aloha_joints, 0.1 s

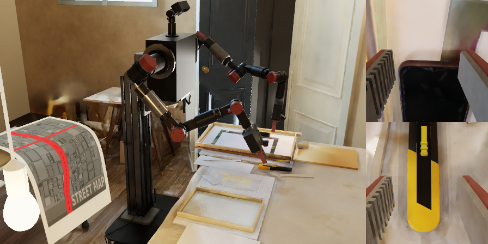R joints 131 -95 -105 -74 1 85 11, 576 -179 52, 50 5 -87, 10 -99 0, 38. L joints -143 -100 138 -45 -36 95 -45, 565 197 69, -9 0 -100, 9 -100 0, 39. Torso joints 649. Base. Head 0 58. Camera 797 -1902 853, -32 88 -34, 94 34 0
[-2.505, -1.742, 2.411, -0.781, -0.622, 1.654, -0.790, 0.56, 2.290, -1.661, -1.838, -1.285, 0.014, 1.489, 0.189, 0.54, 0.649, 0.000, 0.000, 0.000, 0.000, 1.012]

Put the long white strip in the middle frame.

[-2.505, -1.742, 2.411, -0.781, -0.622, 1.654, -0.790, 0.57, 2.275, -1.669, -1.837, -1.438, 0.001, 1.625, 0.189, 0.55, 0.649, 0.000, 0.000, 0.000, 0.000, 1.011]
